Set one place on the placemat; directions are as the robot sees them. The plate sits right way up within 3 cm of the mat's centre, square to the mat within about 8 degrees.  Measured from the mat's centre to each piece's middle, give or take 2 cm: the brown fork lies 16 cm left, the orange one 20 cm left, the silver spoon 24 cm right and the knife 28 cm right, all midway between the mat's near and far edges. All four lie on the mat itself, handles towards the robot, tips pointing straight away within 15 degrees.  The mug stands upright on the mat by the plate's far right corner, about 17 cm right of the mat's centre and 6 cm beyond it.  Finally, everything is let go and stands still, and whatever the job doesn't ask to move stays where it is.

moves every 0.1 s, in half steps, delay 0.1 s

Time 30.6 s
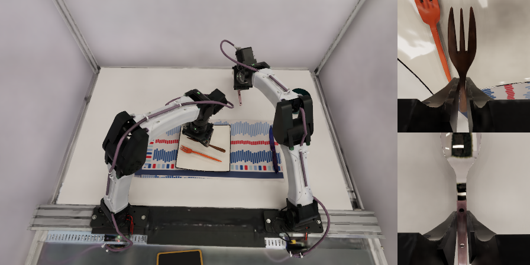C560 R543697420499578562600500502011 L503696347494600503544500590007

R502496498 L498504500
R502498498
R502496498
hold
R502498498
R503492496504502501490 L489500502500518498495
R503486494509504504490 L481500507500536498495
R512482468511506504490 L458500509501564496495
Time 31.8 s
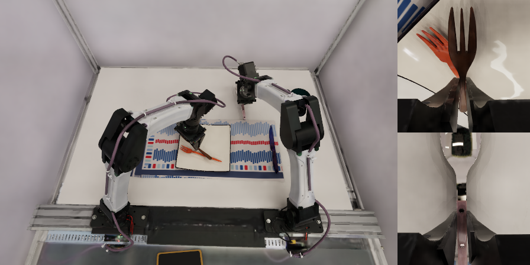C560 R550704401502583556600498500011 L489701347492600500578507563007

R536436378523508506490 L389468539511626484495
R538458369515508505490 L403482543513612486495
R539474361511508504490 L411494543513600486495
R537476362512508502490 L438514540515572486495
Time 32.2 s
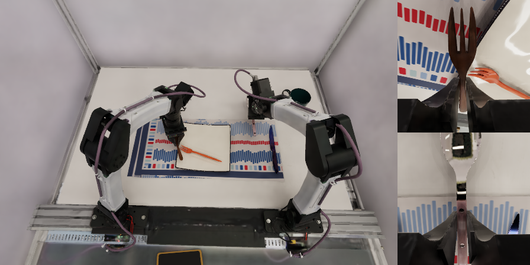C560 R557700376504581558600498496011 L471701352495600502598504518007

R537474364512508502490 L459528535515552486495
R528484387515506505490 L485534526512528488495
R523494407517506505490 L502532523512514488495
R515520438515504505490 L513524521510506488495
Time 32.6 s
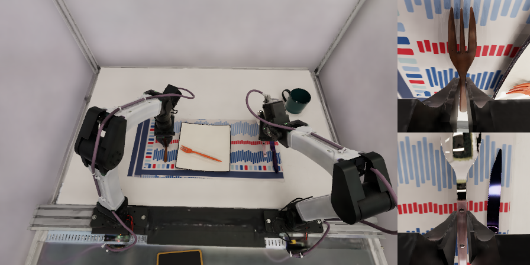C560 R563699357505580560600499494011 L464707352497600503600503501007

R507540461513502504490 L511524516508502489495
R500540488511502504490 L510522514506502491495
R496534501509502504490 L508524512503502492495
R492520513509500504490 L508518510501502492495
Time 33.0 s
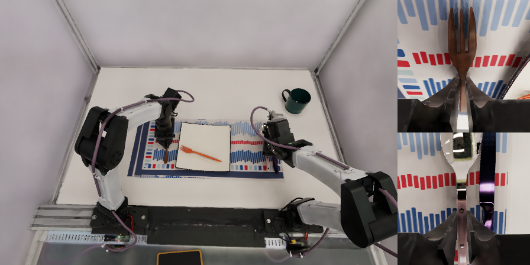C560 R566706347505579561600499493011 L464710353498600504600502500007

R491520515508500501490 L507516507501502494495
R495520507 L507516505501500494516
R495518503502500500490 L506516503499500494516
R495512503 L501508494494500497514
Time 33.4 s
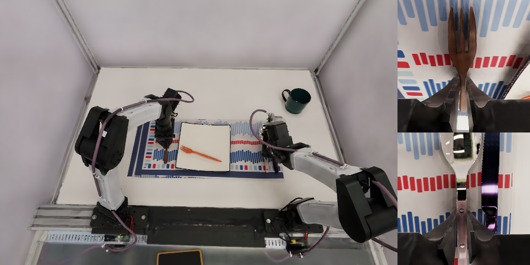C560 R566709347505578562600499493011 L462711353497600504600504499018

R496512499 L506502487493500495500
R496514497500500500515 L502468478489500496500
R497516493498500500515 L499436471486500499500
R501514484492500499514 L504398476488496498500
